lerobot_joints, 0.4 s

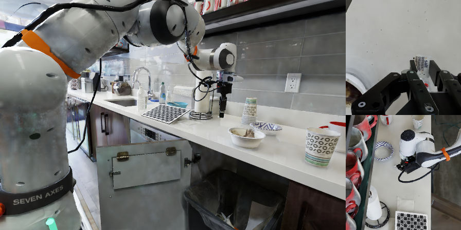R joints 2 46 5 -63 -3 110 60, 762 63 88, 0 0 -100, 82 58 0, 26. Camera -3 -422 269, 64 73 -21, 76 -65 3
{"j1.pos": 1.5, "j2.pos": 45.9, "j3.pos": 5.0, "j4.pos": -63.4, "j5.pos": -3.4, "j6.pos": 110.0, "j7.pos": 60.4, "grip.pos": 29}

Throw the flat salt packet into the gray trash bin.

{"j1.pos": -1.5, "j2.pos": 31.6, "j3.pos": 5.4, "j4.pos": -84.2, "j5.pos": -3.4, "j6.pos": 117.6, "j7.pos": 55.1, "grip.pos": 0}
